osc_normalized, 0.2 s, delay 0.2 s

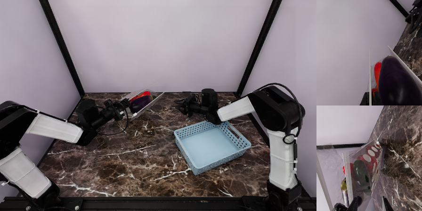R 458 -86 132, 55 80 -23, -13 -19 -97, 29. L 377 159 218, 76 -65 3, -41 -52 -75, 1. Camera -180 8 658, 77 1 -64, 0 -100 -1

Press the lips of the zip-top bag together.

[-0.002, 0.001, -0.013, -0.004, 0.011, -0.001, 0.36, -0.003, 0.012, -0.059, -0.011, 0.008, 0.000, 1.00]
